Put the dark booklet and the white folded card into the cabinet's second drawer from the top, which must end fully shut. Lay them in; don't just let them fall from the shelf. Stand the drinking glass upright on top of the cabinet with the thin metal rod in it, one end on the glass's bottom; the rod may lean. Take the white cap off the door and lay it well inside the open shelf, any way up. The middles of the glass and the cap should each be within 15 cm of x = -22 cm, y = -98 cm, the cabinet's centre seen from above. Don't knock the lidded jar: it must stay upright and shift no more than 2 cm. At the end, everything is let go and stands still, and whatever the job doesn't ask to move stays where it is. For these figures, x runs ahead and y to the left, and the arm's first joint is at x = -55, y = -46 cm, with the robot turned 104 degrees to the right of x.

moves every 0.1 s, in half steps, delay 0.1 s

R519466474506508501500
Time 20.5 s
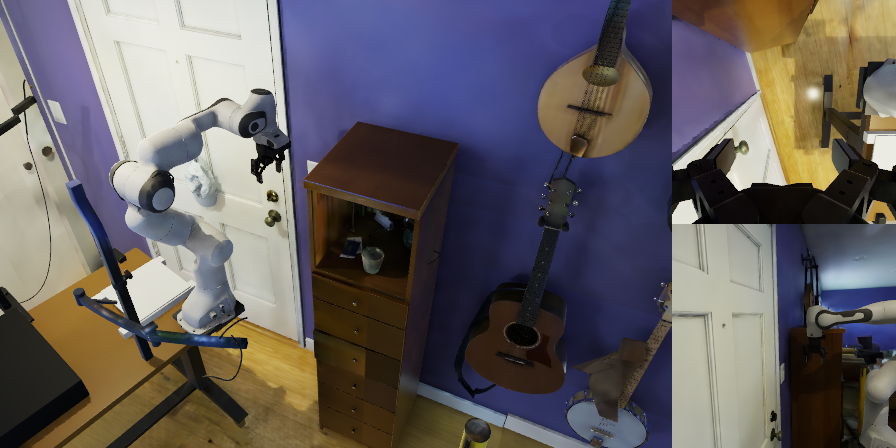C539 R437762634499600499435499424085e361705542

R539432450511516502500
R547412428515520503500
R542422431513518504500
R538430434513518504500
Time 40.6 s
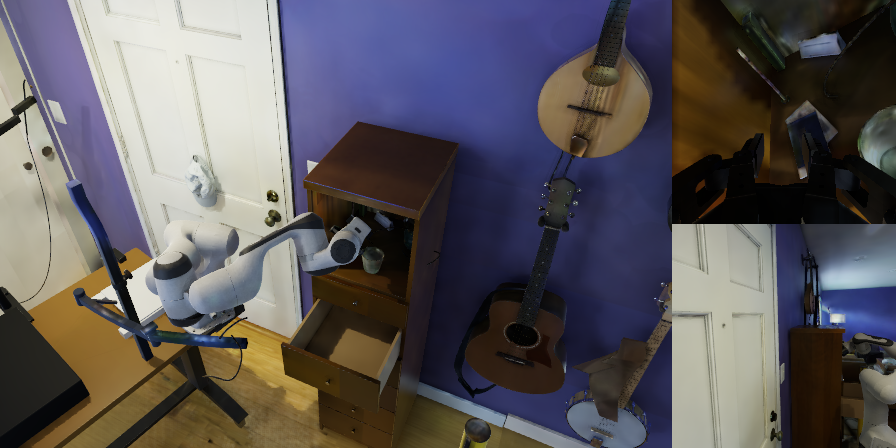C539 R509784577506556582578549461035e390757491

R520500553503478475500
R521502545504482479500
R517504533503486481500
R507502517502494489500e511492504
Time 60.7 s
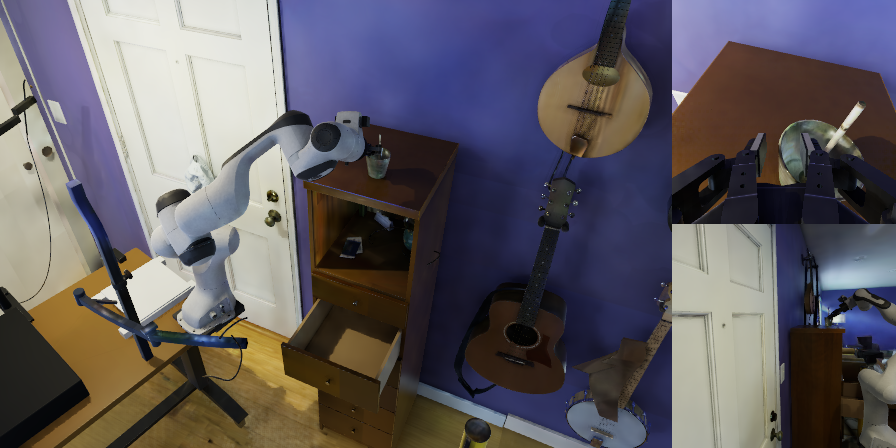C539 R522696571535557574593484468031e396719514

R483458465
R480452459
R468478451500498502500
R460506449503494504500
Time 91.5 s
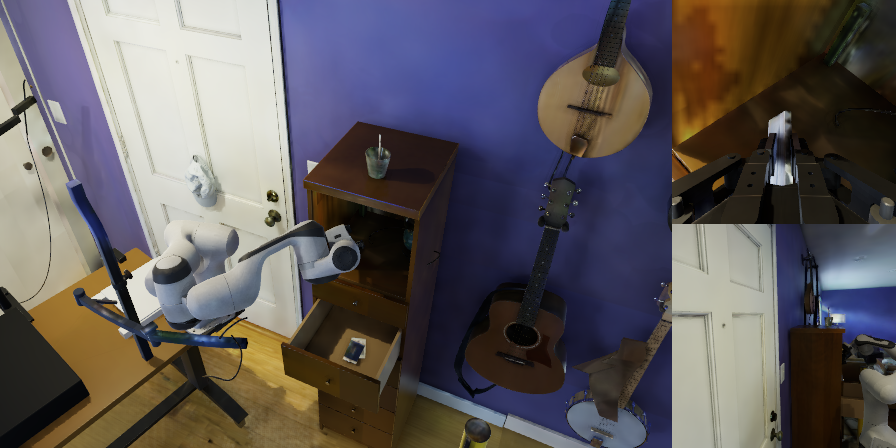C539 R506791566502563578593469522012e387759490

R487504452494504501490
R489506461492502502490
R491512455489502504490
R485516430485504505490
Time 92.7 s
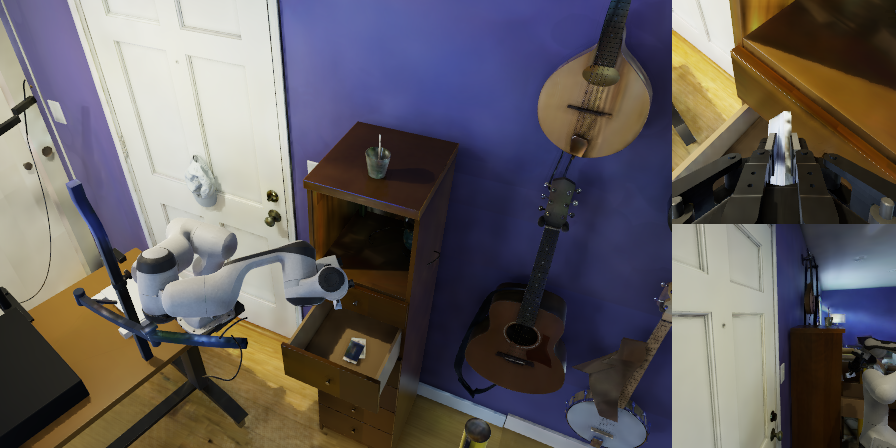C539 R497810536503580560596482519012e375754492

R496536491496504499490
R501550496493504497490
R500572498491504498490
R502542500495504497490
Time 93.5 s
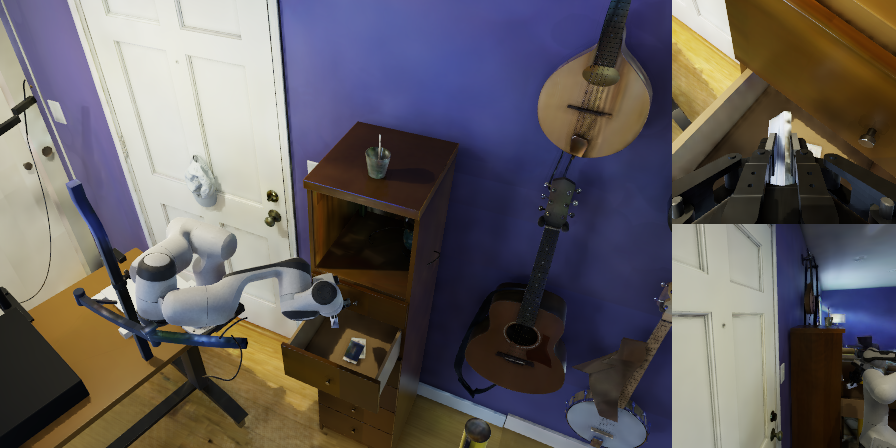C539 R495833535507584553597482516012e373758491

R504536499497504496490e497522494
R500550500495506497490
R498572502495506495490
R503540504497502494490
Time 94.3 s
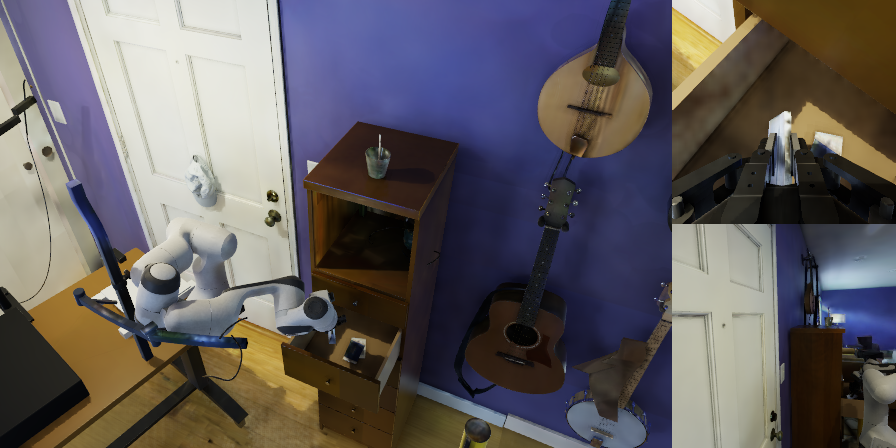C539 R492855536513586549597479512012e372764490

R507534505499504496490
R509542506497504494490
R507556513499504494490
R509544515501504494490
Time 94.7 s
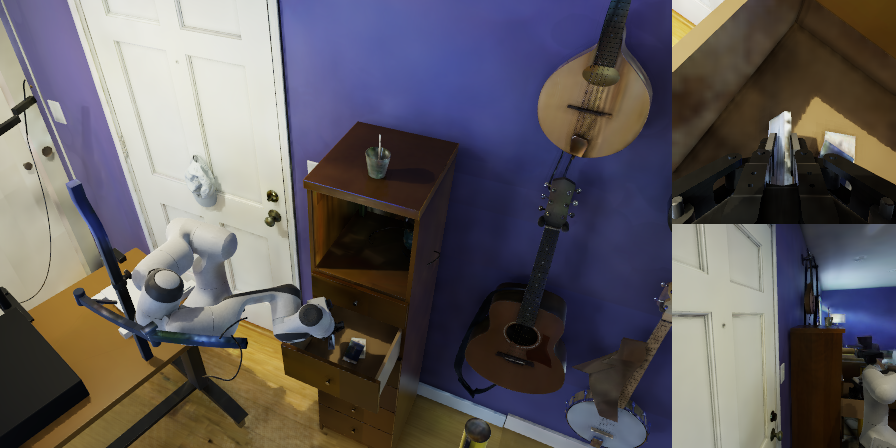C539 R492865538517586549597476509012e372769489

R511526506499504494490
R511522506
R512520508
R511514504
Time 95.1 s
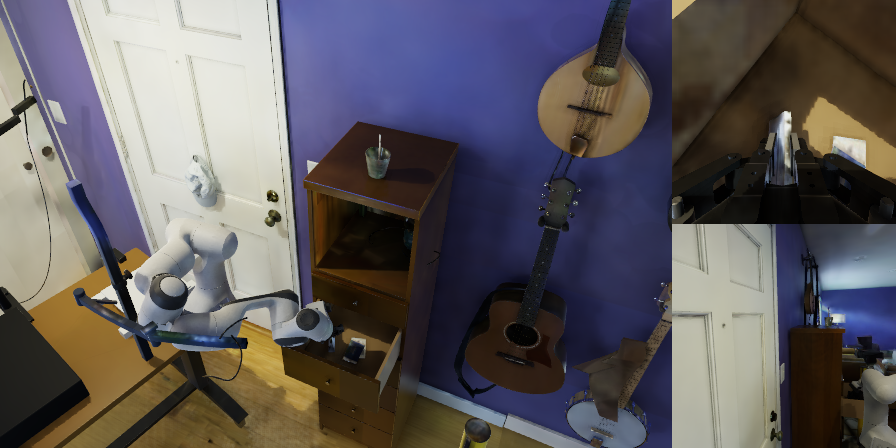C539 R492872540519585548596474508011e374773489

R511510502499502496490
R509510502
R507512505e514498499
R509510506e518494499
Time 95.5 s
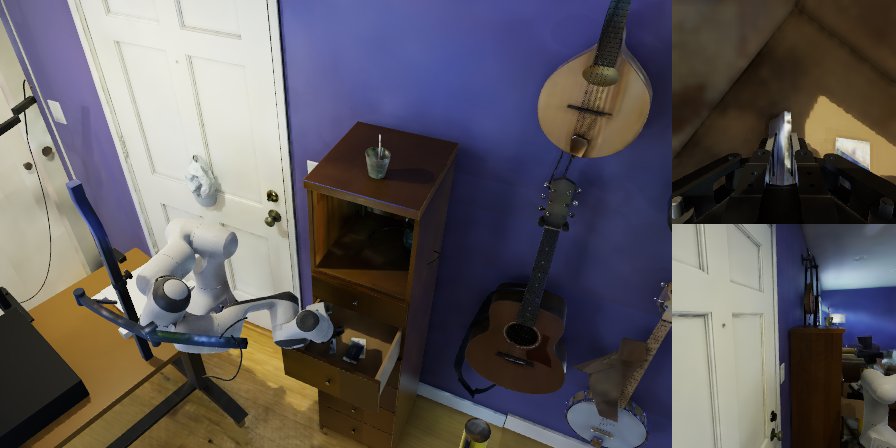C539 R493875541521585548596473507011e375774488

R511508504500502498490
R508504500
R504504497
R504502497
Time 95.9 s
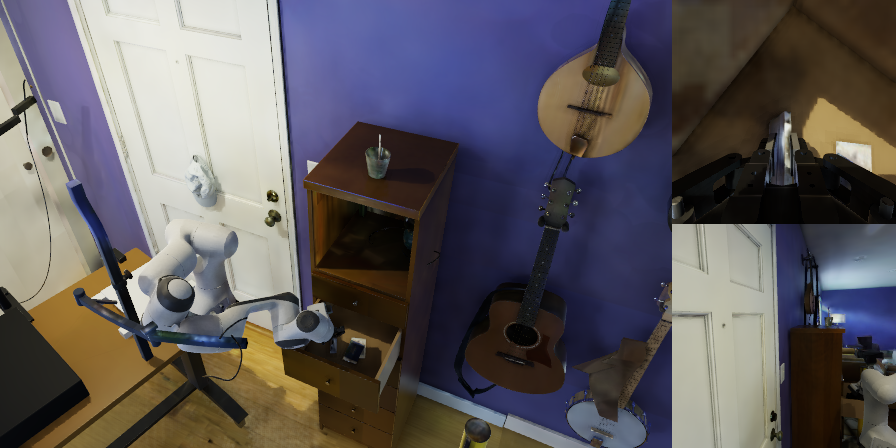C539 R494876542522585548596472506011e377774488

R504502497
R504502497
R504502497
R504502497
R504502497
R504502497500500498523
R504500497500500498523
R504500497500500500522
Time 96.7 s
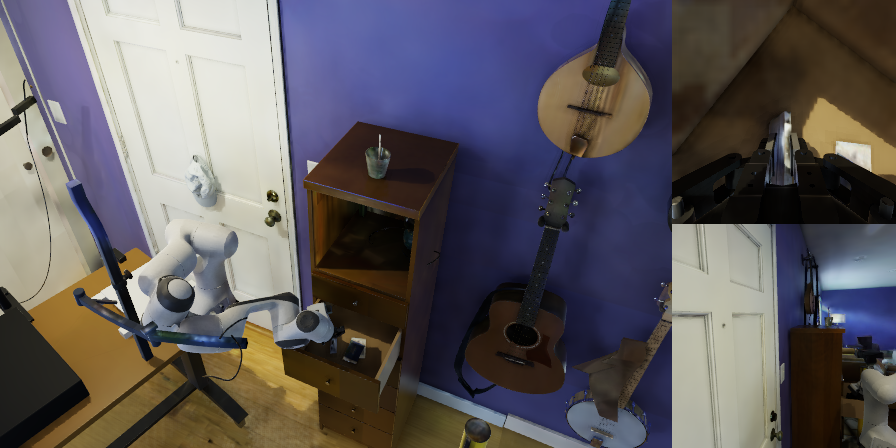C539 R494876542522585548596472506016e377774488

R504498501500500500514
R502496502500500500505
hold
hold
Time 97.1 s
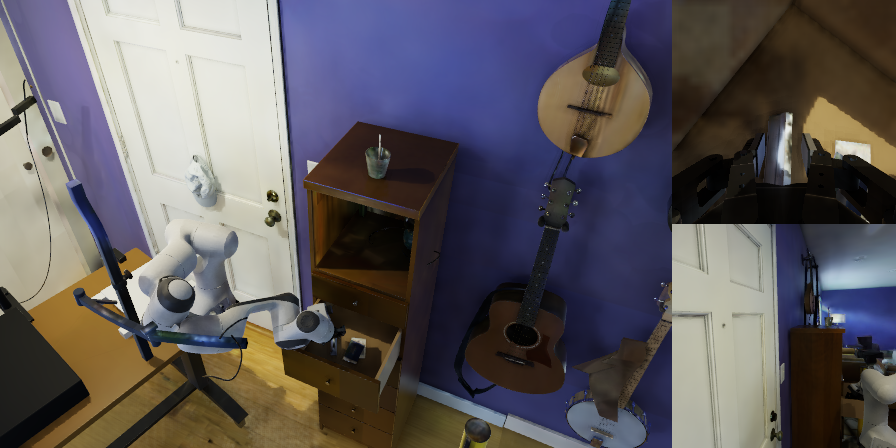C539 R494876542522585548596472506034e377773488

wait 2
R495478487496502503500
R488458472493502505500
R485436454487504509500
R487430452485508509500
R506424444483514505500
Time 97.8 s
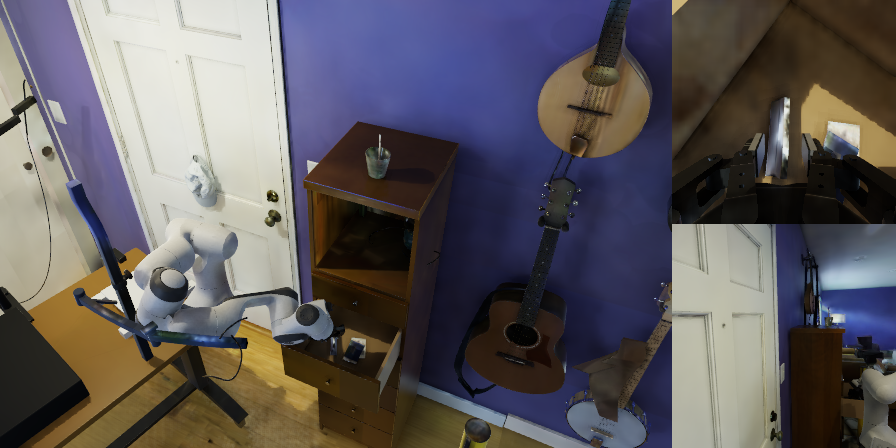C539 R493867534520589542597476505034e374765490

R521420439481516506500
R529422429478520504490
R530428425478522504490
R523436418480524502482
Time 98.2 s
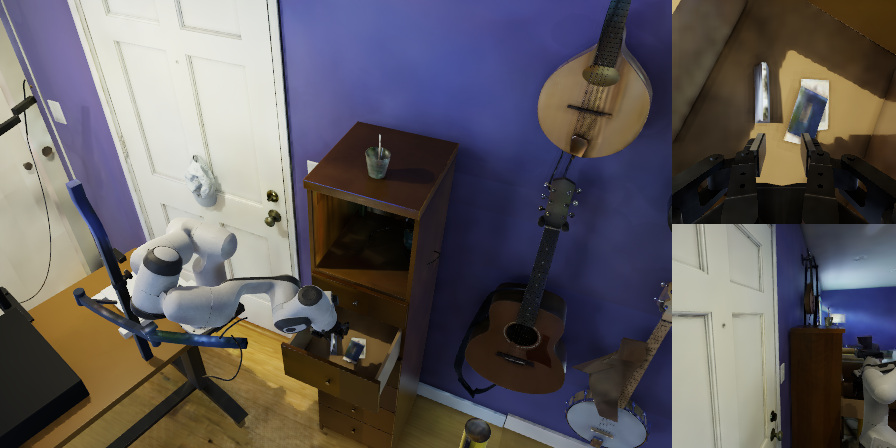C539 R497850520522594525598479495028e373751493

R516438413482526501489
R512450424485522499481
R508462437490518500490e494478511
R508470444492518500491
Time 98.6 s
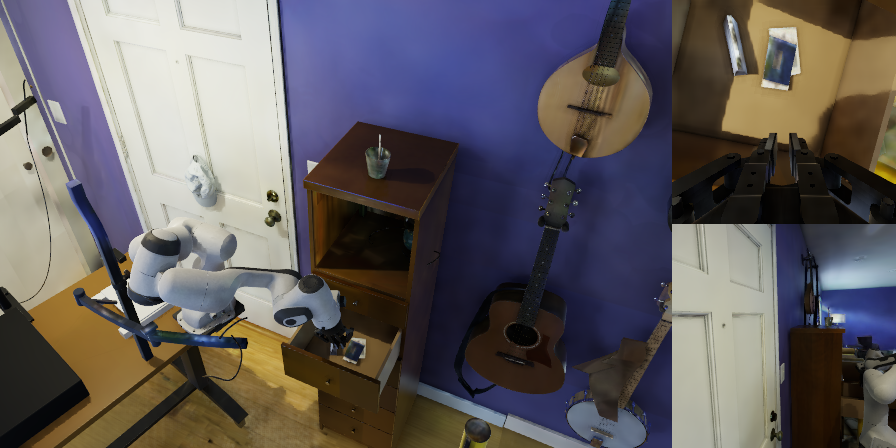C539 R501838503525596509595478480008e373741498

R505478462494510499500
R500488459492510500500
R498496445490516500500
R498492423487520498490
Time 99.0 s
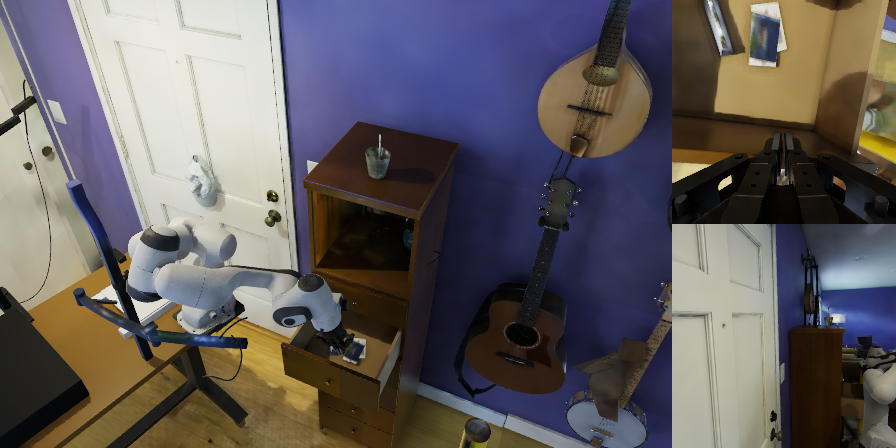C539 R501834493525597502593476471004e373739499

R500496457494510499496
R497516462494510499497
R495530450492516500500
R496534438490518500500
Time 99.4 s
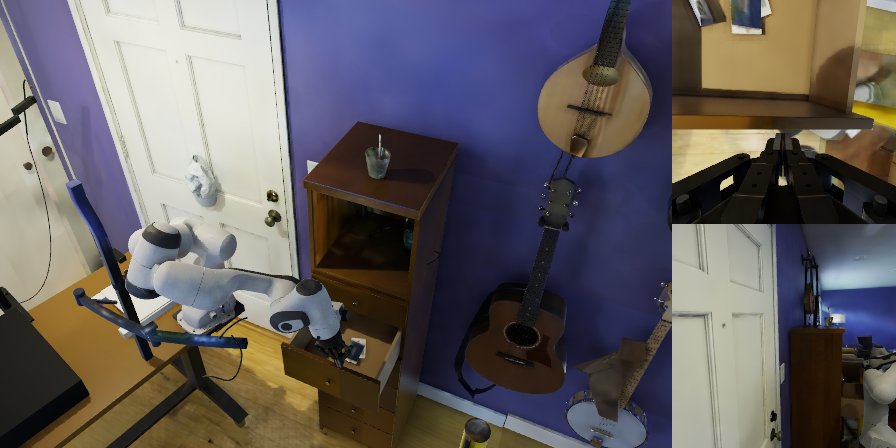C539 R500835482525597494589474463001e373737500

R501520465494510499500
R508522490496508501499
R508530500498508500499
R510536500498508500499
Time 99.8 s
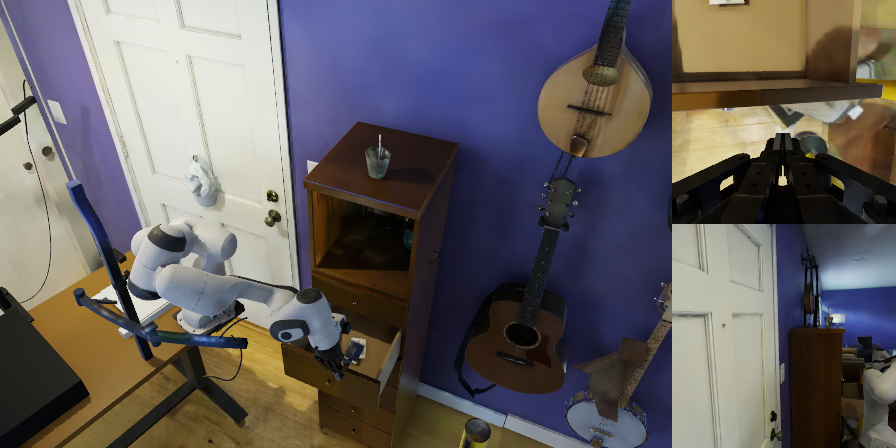C539 R499841476524596488586474456001e376738499

R512526498498506498499
R510516498
R509512502500502498499e505514493
R509512504e505514493
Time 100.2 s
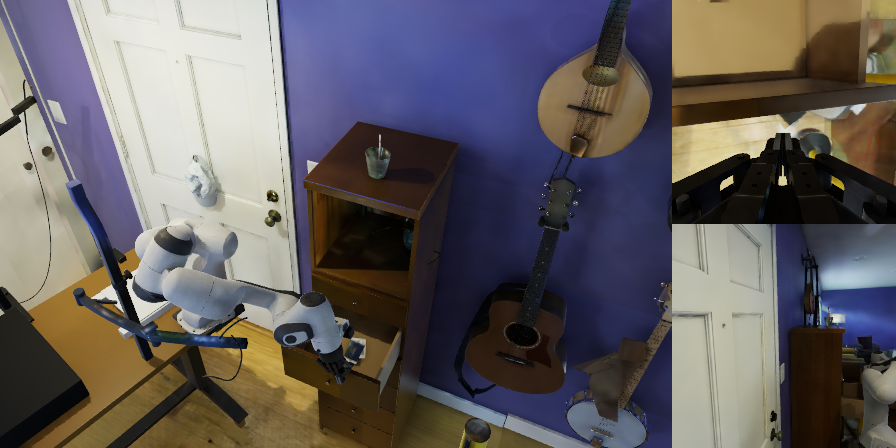C539 R501846476523596487584473452001e380739498

R509514506500502498499
R509512506
R510510508500502500499
R507508505
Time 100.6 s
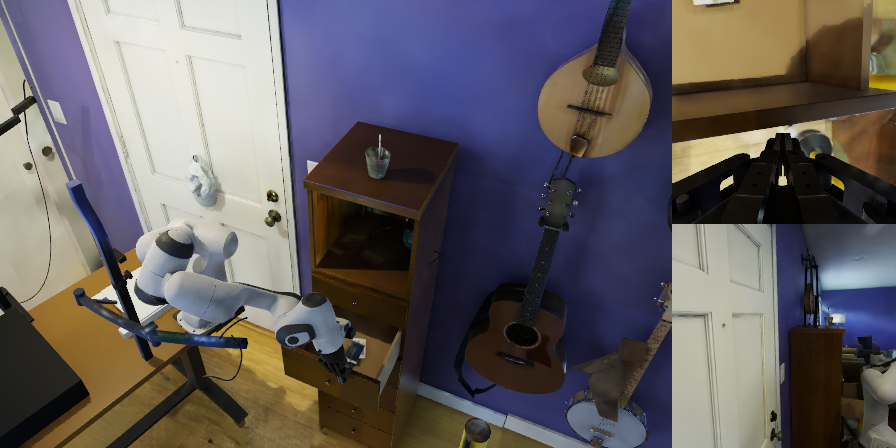C539 R502848478523596487583473451001e381741497

R506504501
R504502499
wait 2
R509504515500500498499
R518504529501500496499
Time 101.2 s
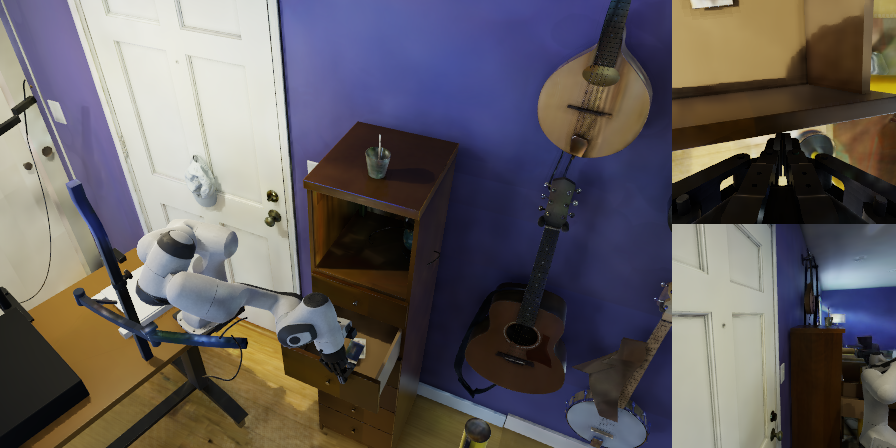C539 R503848478523596487583473451001e381742496

R526502550513498491499
R530500563522496488499
R534500571528494487499
R534498571528494487499
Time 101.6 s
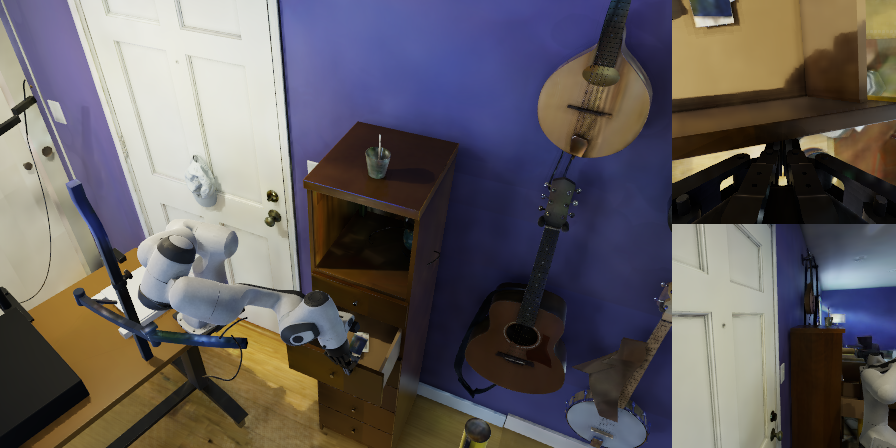C539 R508849488529596497582473449001e382745495

R524496550520496490499
R524496552520496490499
R528496560524496489499
R527496558522496490499
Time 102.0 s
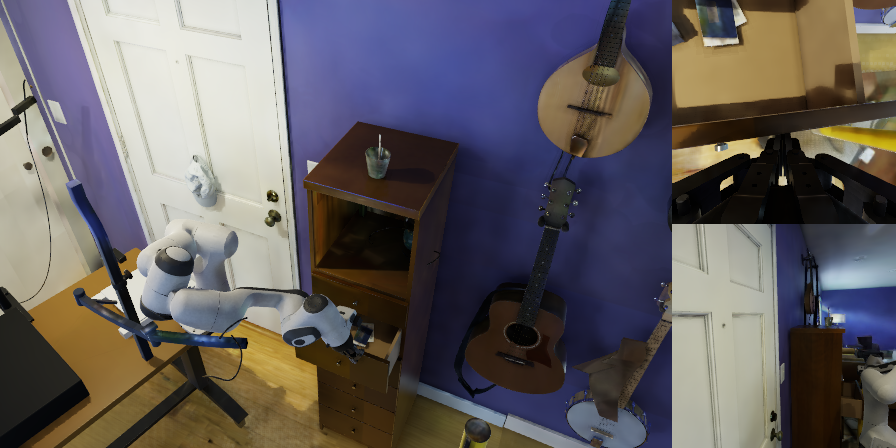C539 R513849499536593512581476447001e381753492

R527496558522496488499
R527494558522496488499
R524496552520496490499
R525496554520496490499
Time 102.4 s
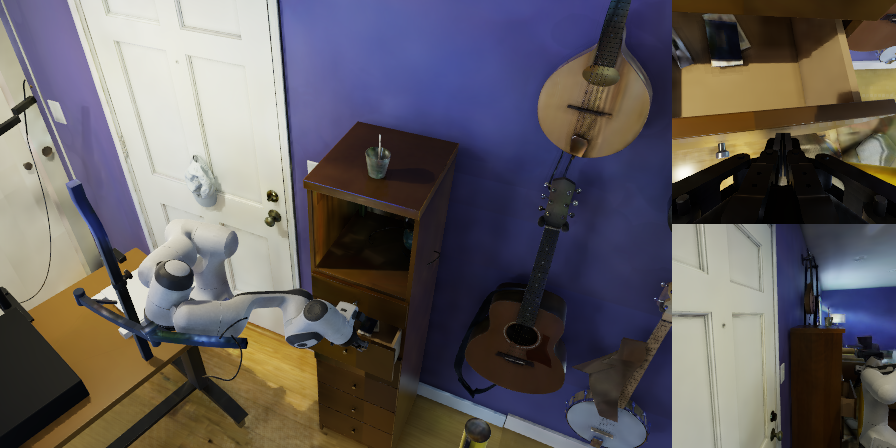C539 R519849511543586528580478445001e381762489

R527496556522496490499
R527496554520496488499
R525498548519496490499
R520498539515496493499
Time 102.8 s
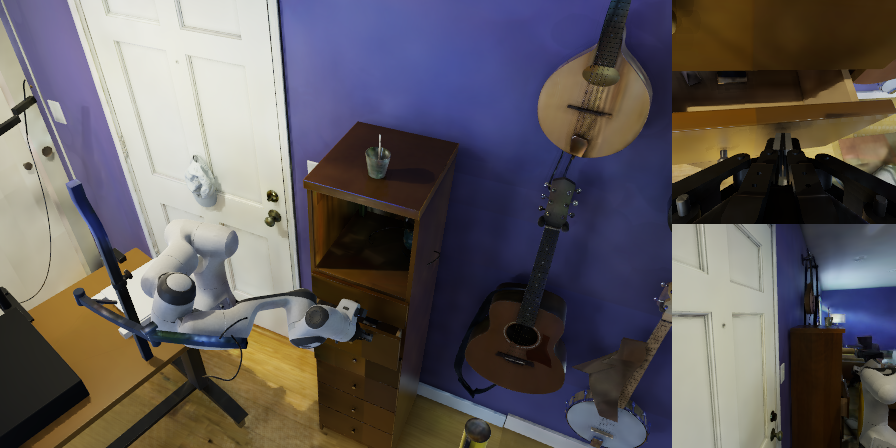C539 R524849522547578541580481444001e382772488

R519498537515496491499
R513498526509498494499
R510496519e516480501
R507496517e520468500
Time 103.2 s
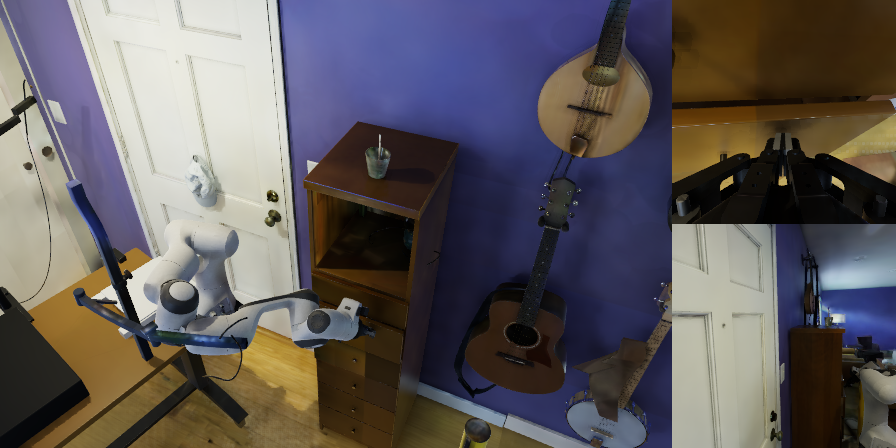C539 R526849528550573548581482444001e383777488

R510496522502500498499
R510496519
R504498509e508490500
R503498506e511480502
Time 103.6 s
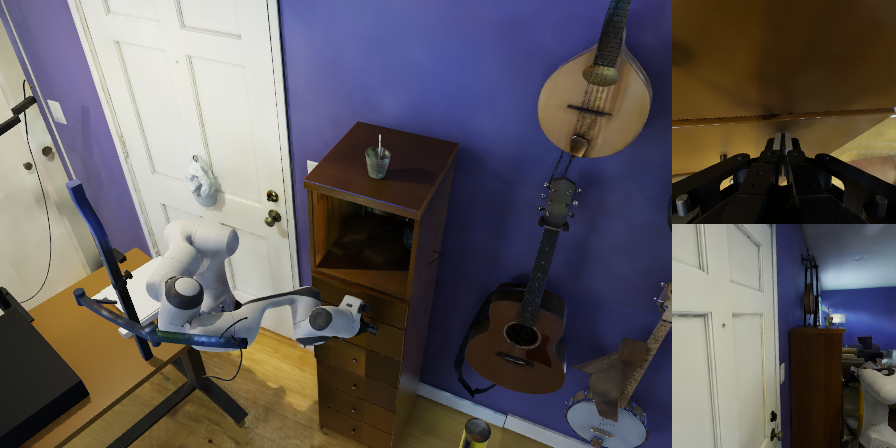C539 R528849531550572548580482443001e386774488

R503498507
R504498509
R504498511
R506498511
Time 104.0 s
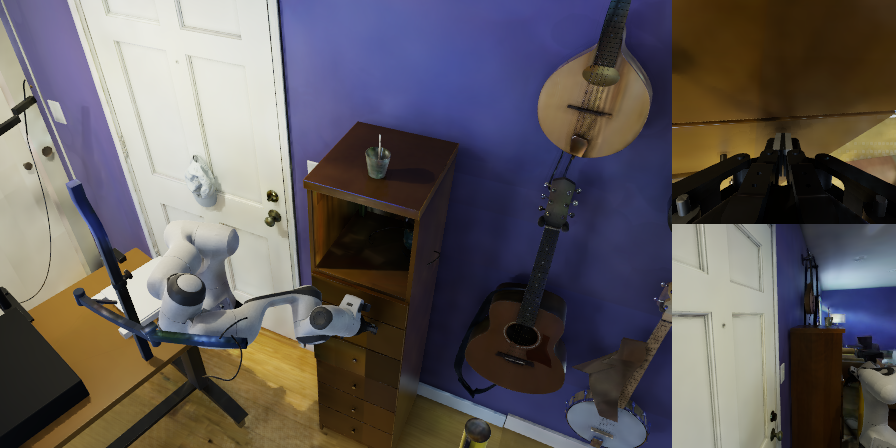C539 R528849531550572548581482444001e388772488

R507498513
R507498517
R507498517e516488501
R507498517e515488501
R507498517
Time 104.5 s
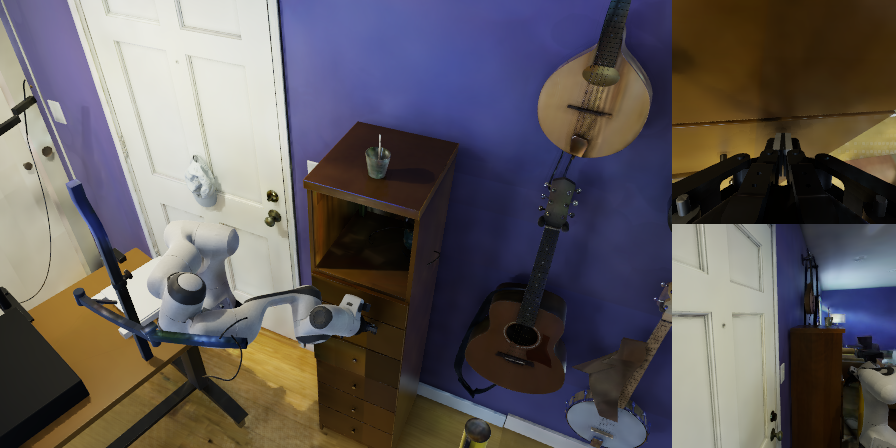C539 R528849531550573547580482443001e388771488

R507498517
R507498517
R507498517
R507498517
R507498517
R500494500
R493490483
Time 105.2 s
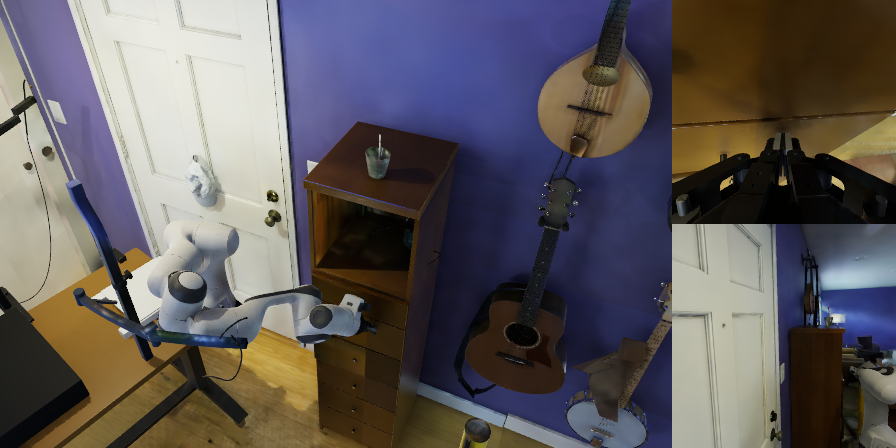C539 R528849531550573547580482443001e388770488

R483470477503498504499
R475456476500498512499
R474436493499498516499
R476430501497498519499
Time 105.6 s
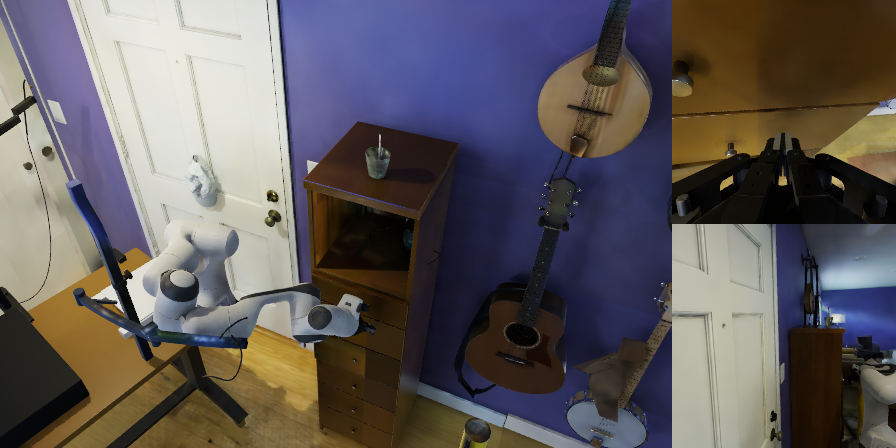C539 R525843527546574548581486444001e384767489

R470418504498498521499
R464410501501498524499
R458400504499498525499
R457396508499498525499
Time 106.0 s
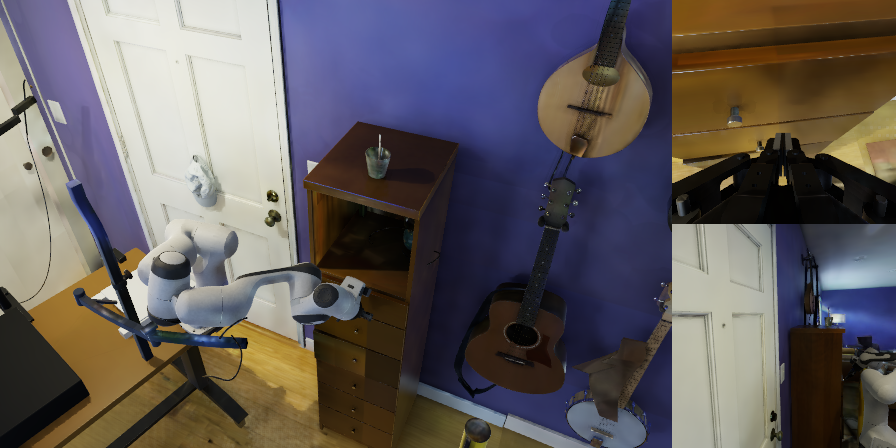C539 R519825528533581548583499445001e381754492

R456396513499500525499
R454398513501500524499
R451402511500498522499
R450402514500498522499
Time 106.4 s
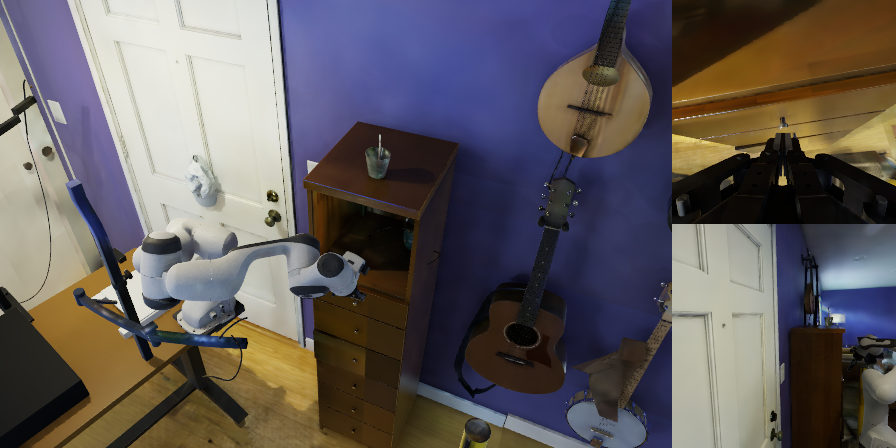C539 R509803530518586548583513445001e378742497

R448402516500500522499
R446402518500500522499e492466522
R443406519500500520514e490470520
R443408521499500518500
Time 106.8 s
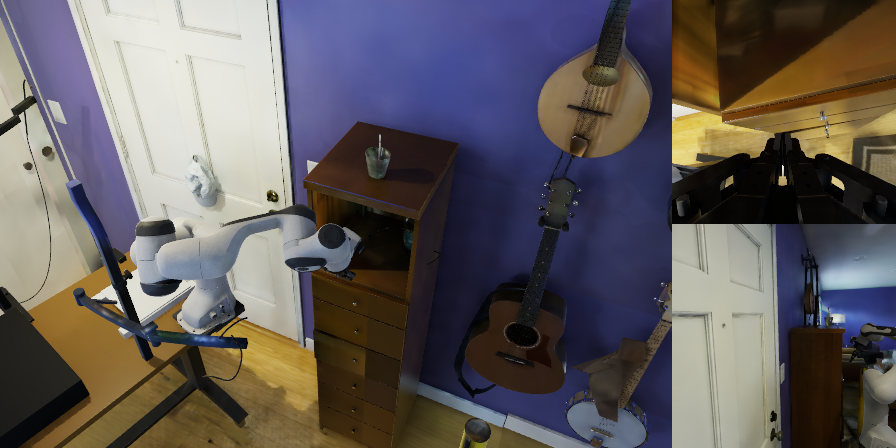C539 R498783534504588547579526445002e376734502

R440410526499500518505
R439408530499500518500
R439412532501500518500
R437414534501500518504
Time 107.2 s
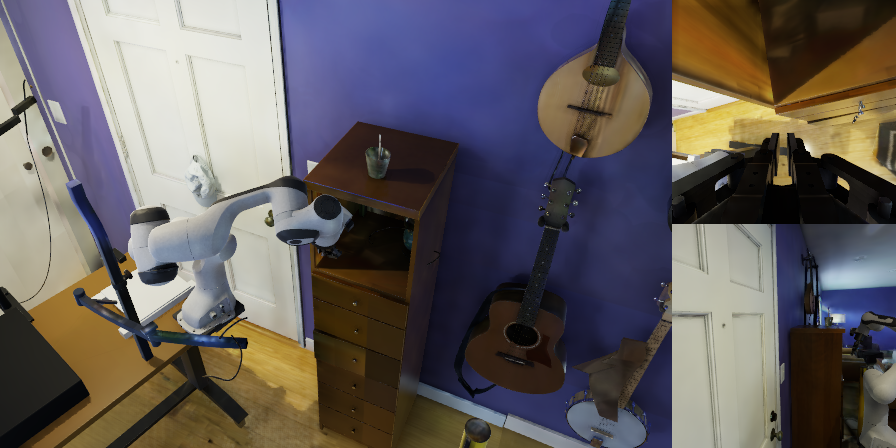C539 R486764539492588547575537445008e374728506

R435420541499500518510
R435420545497502517508
R434426549497502517508
R431430552499500516500e489484518
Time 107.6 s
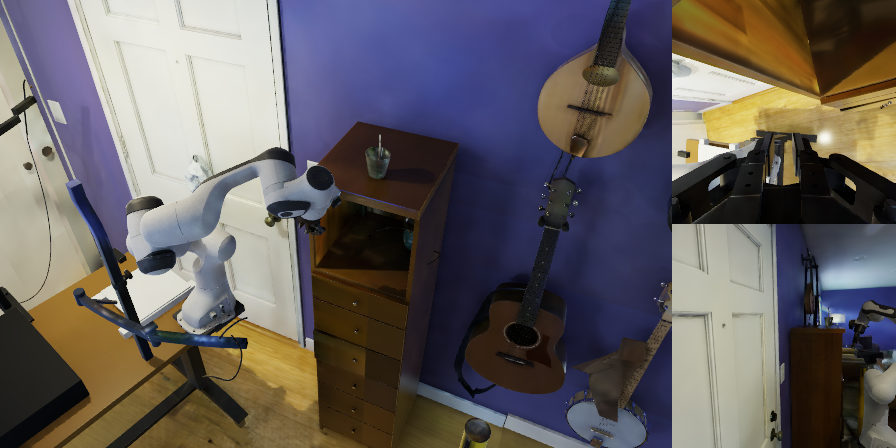C539 R472746548481586547569545444018e372723511

R443446552499500515510e492490512
R454460547498502513505
R458468545498502511500
R473480530499500506500
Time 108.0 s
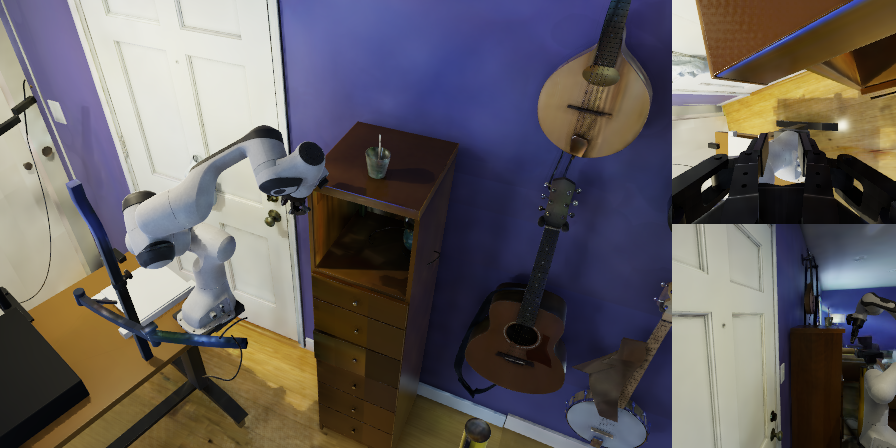C539 R459735559472584546564552443027e370720514

R474482534498500509506
R466484545498500513506
R457478561496500513500
R475486539497500507500
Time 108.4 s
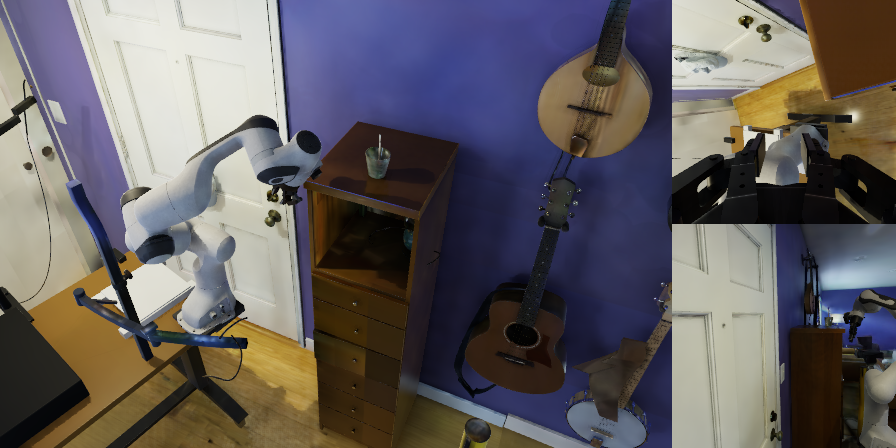C539 R453731566467583544561555442033e369718516

R479494537499500506505
R473498548500502510505
R462496568496502513500
R478498547498500509500
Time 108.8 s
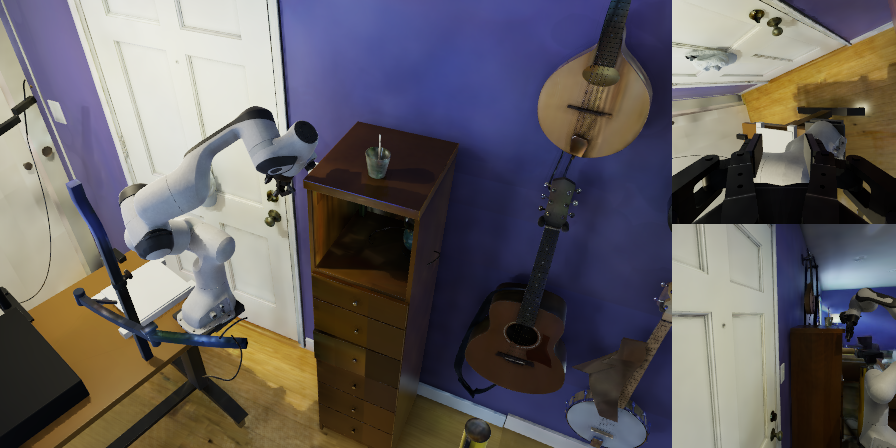C539 R445729577460582542556558441038e368717518

R484504544500502508500
R477508551500502510500
R469510571498502513500
R483506548498502509500
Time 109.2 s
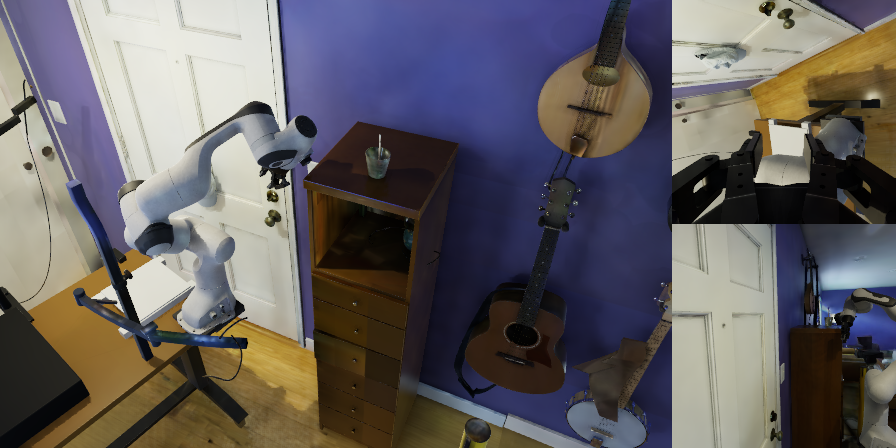C539 R441730586456579541552560440038e368715520

R486510543500502508509e503496506
R479516551500502510509e502498502
R471522571498502513507
R485516548498502509500
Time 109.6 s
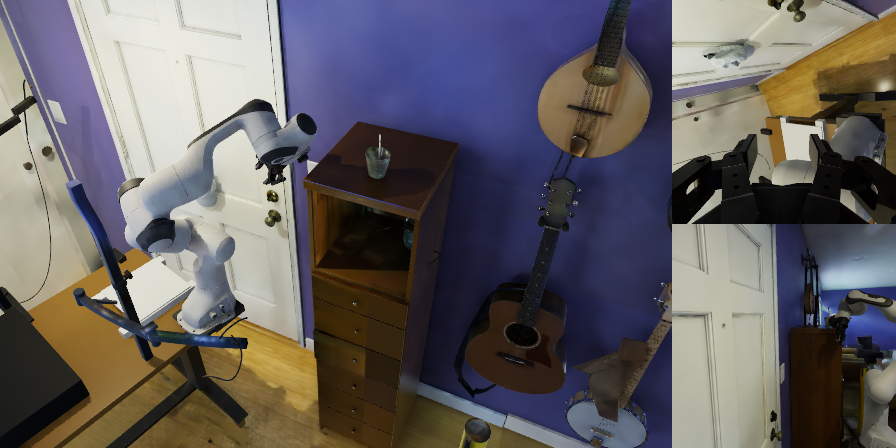C539 R436733598450576540546563438047e368714522

R488514543500504508500
R481518550500504512500
R472528568499504515500
R487520547498502509500
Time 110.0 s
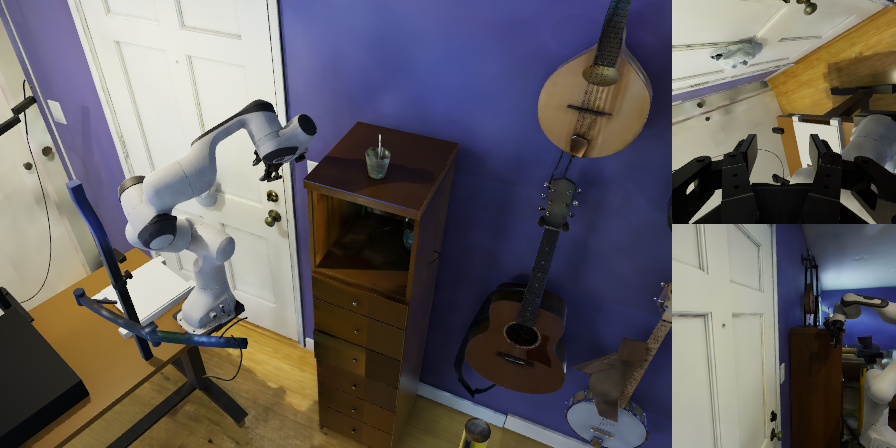C539 R432736607445573541541566437047e368713523

R488516543500504508509
R481520548500504510509
R474534566498504513506
R487524547500502508500
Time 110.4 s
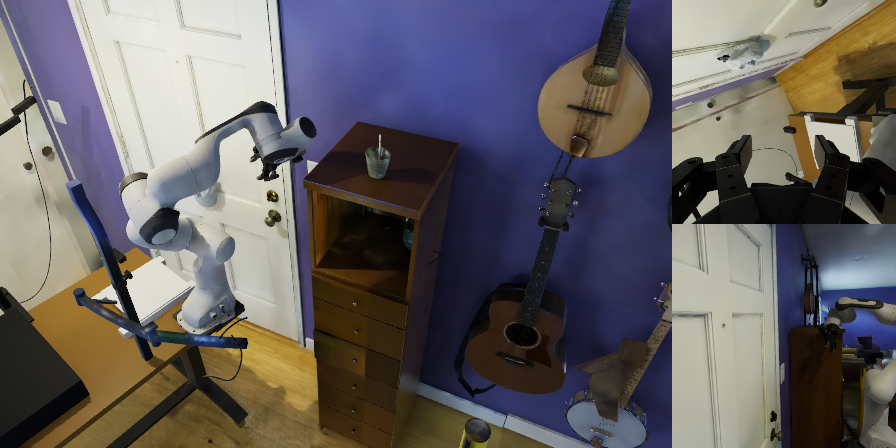C539 R428741617441570541535567435055e369711526

R488520543500504510504
R482524546500506512505
R476538564499506515500
R486526545500504508500
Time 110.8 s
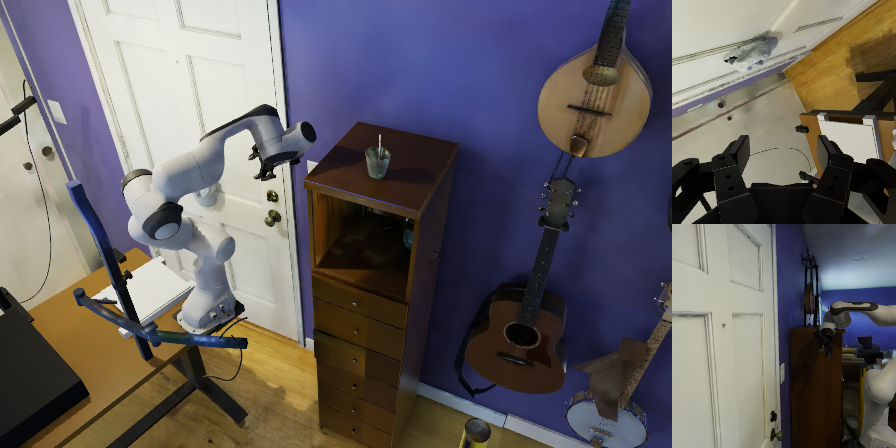C539 R424746626437565542527569433059e371709528

R486520541500504508500
R480524547500506512500
R473542562499506515500
R486530543500504508500
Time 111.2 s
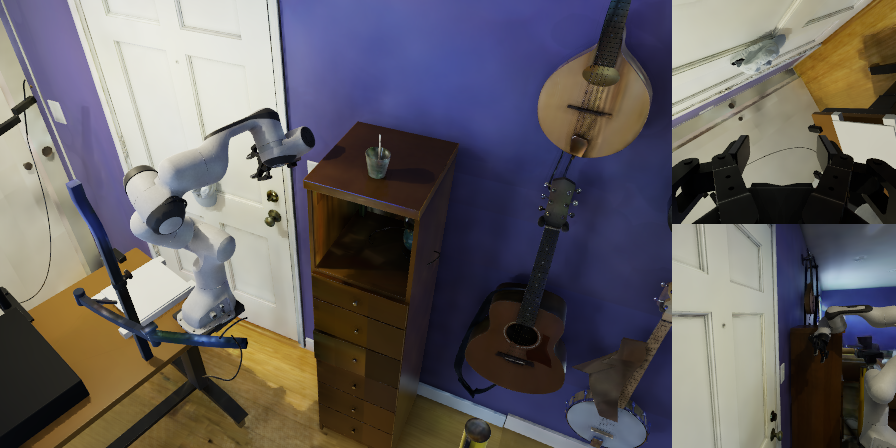C539 R420752636433560543519571432059e372707531

R485522539500504508500
R478524545498506513500
R471544561497508515500
R486532543500506508500
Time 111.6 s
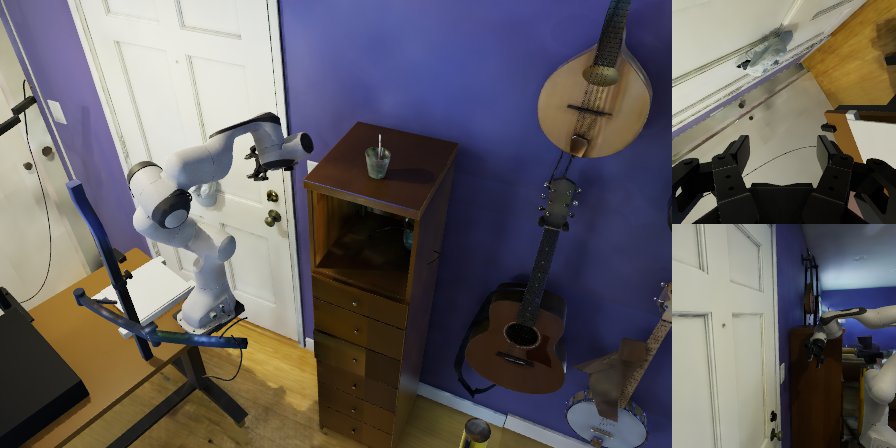C539 R415757645430555545512571430059e375705534

R485522538500506508500
R478526543500508510500
R469544559498508513500
R481532540498506509500
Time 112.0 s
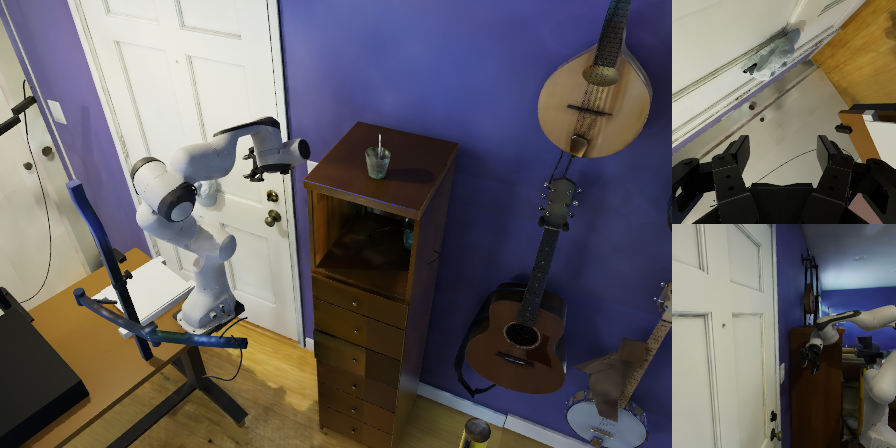C539 R410764654428551547503571429059e377703537

R484524536500506508500
R478528543500508512500
R466546557497510515500
R481534540498506509500
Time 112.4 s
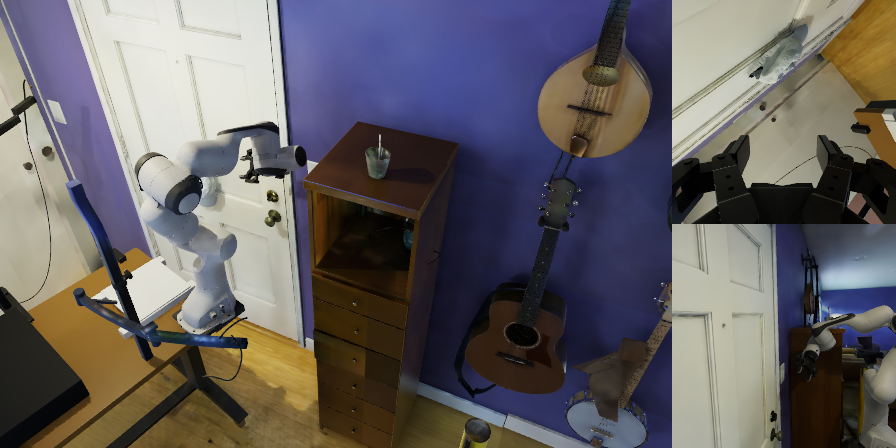C539 R405770662426546550494569428059e380701542

R484522534499508506500
R475526539498510511500
R461546552496510513500
R477536539497506507500
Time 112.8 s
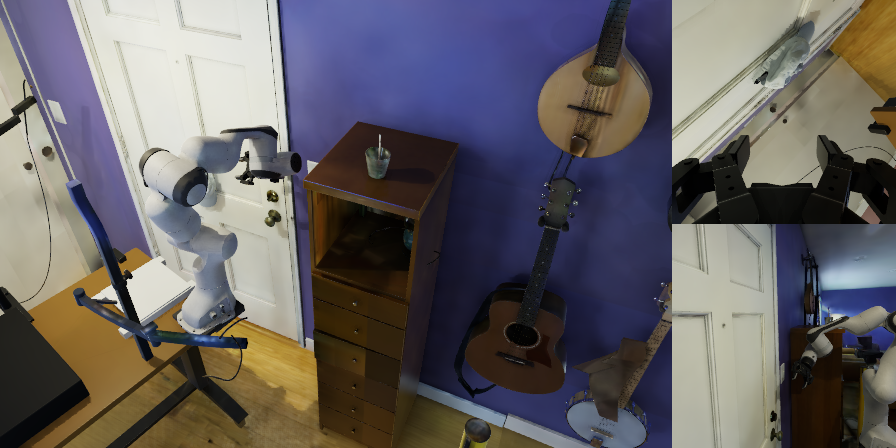C539 R400776670426541553485567427059e383700547

R482528534497510507500
R475528537496512511500
R458546549496512511500
R476536535497508507500
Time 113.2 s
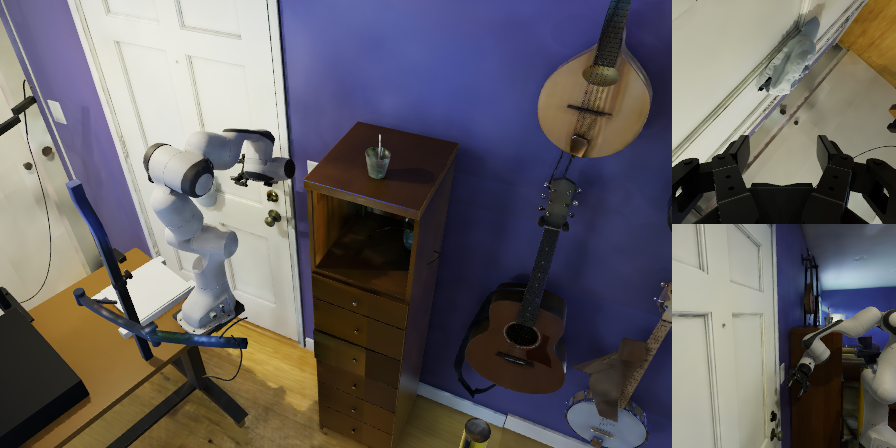C539 R394782678427538557476564427059e386698554

R479528530497510507500
R474532534496512511500
R458550545494514511500
R474538534497510505500
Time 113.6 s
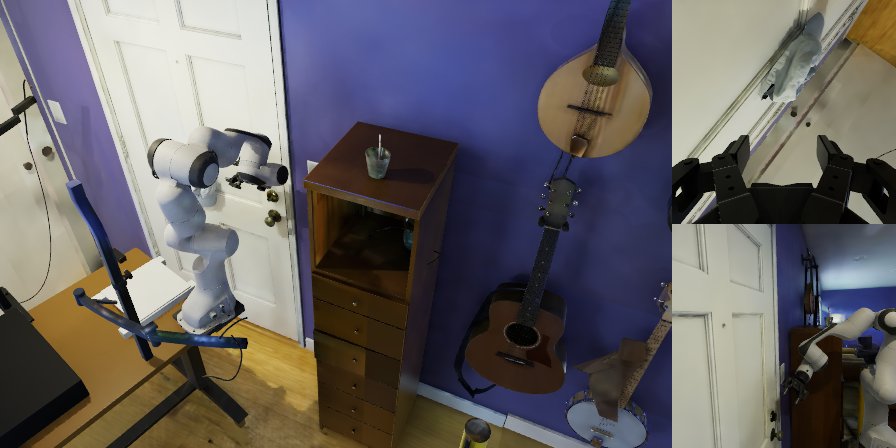C539 R387789685428534561466559427059e388697561

R479528530497510505500
R472530534494514509500
R455550541492516512500
R469538528495510505500
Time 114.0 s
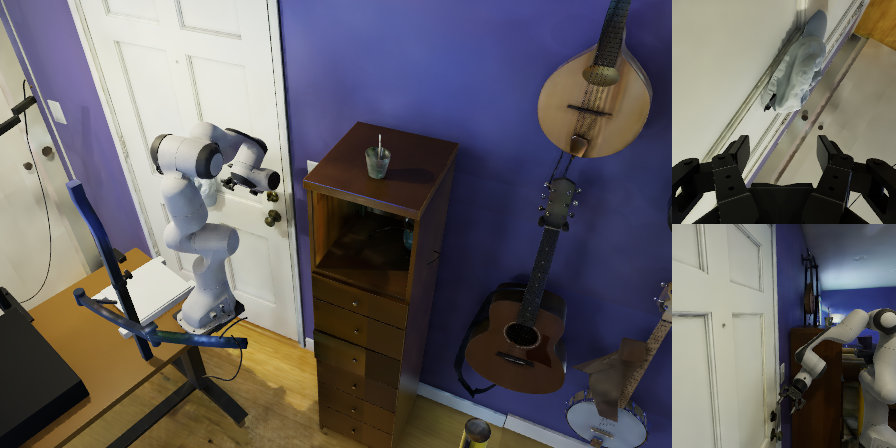C539 R380796692432532565457554428059e389697569

R477528527497510505500
R471532532496516509500
R450552538492518510500
R468538526495510505500
